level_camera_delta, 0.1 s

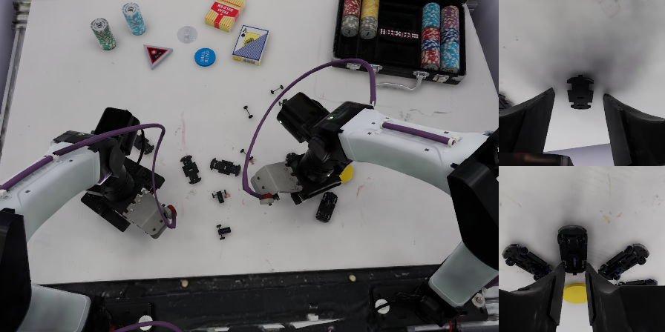R 131 787 278, -19 98 -9, -44 0 90, 28. L -265 790 262, 0 100 1, -57 0 -82, 60. Camera 803, 0 93 37, 100 0 0

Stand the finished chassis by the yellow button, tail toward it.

R500500500500500500472 L500500500500500500496
